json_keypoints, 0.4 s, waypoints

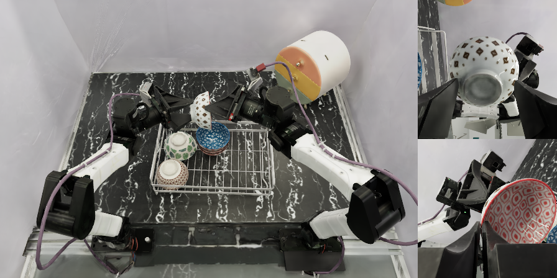R 301 14 330, 50 87 -1, 50 -29 -82, 4. L 329 82 282, 55 -84 -1, 1 0 100, 71. Camera -194 8 960, 52 2 -85, 0 -100 -2
{"right": {"points": [242.0, -89.9, 330.7, 295.6, 17.8, 339.5, 307.4, 10.8, 320.0]}, "left": {"points": [264.0, 182.7, 282.5, 330.0, 82.1, 327.2, 328.9, 82.2, 235.8]}}

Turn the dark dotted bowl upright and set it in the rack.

{"right": {"points": [243.1, -89.9, 332.5, 300.6, 15.5, 341.5, 310.4, 9.6, 325.1]}, "left": {"points": [263.7, 191.2, 281.1, 329.3, 89.9, 325.0, 327.0, 90.0, 233.8]}}
